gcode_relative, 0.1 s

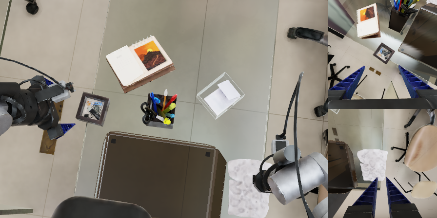R 240 -390 103, 4 0 -100, 9 -100 0, 25. L 371 185 124, 27 -47 -84, -87 -49 -1, 103. Camera 163 -99 1359, 19 2 -98, 14 -99 1

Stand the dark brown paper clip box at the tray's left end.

T1 G91 G1 X0.0 Y0.0 Z0.0 A0.0 B0.0 C0.0 S26.1
T2 G91 G1 X3.3 Y-5.2 Z-1.3 A2.4 B1.0 C-5.0 S103.4
